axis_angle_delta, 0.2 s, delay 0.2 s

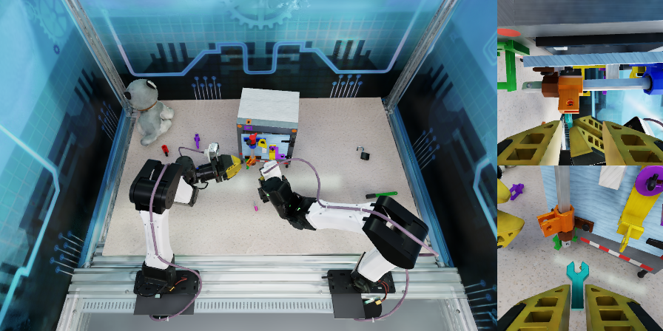R 314 -15 118, 83 28 -48, 36 -93 7, 8. L 364 81 127, 27 -96 2, -3 1 100, 30. Camera -151 34 984, 51 1 -86, 0 -100 -1

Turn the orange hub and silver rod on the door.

right position: -0.3 0.6 1.5; rotation: 0.60 -0.34 0.72 5.5; gripper: 0.0
left position: 0.4 -0.2 -1.2; rotation: 0.12 0.99 0.02 2.0; gripper: 3.0
